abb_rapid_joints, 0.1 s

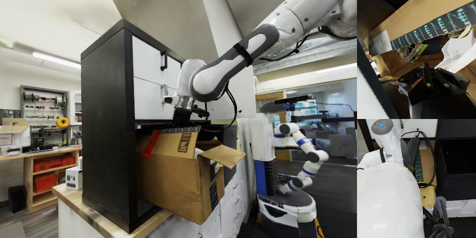R joints 12 16 -7 -104 -8 143 -62, 724 47 278, 40 -10 -91, -87 27 -41, 1. Camera 367 522 356, 57 -82 6, -82 -57 -5
MoveAbsJ [12.0,16.4,-7.3,-103.9,-8.4,143.4,-62.0], vmax, fine, tool0;
g_MoveTo 0.8;

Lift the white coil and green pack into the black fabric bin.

MoveAbsJ [10.7,16.5,-6.3,-103.9,-5.0,143.2,-65.3], vmax, fine, tool0;
g_MoveTo 0.4;
